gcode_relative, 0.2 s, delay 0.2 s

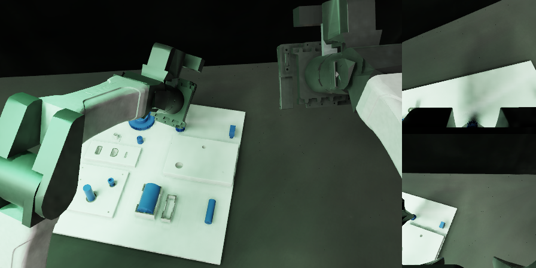R 330 -248 215, 72 1 -69, 0 -100 -2, 70. L 460 -32 36, 55 -35 -76, -53 -85 0, 12. Camera -121 -8 717, 62 -8 -78, -13 -99 0

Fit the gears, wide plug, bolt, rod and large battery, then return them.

T1 G91 G1 X0.0 Y0.0 Z0.0 A0.0 B0.0 C0.0 S69.4
T2 G91 G1 X0.3 Y-0.2 Z-4.4 A0.0 B-0.2 C0.0 S0.0
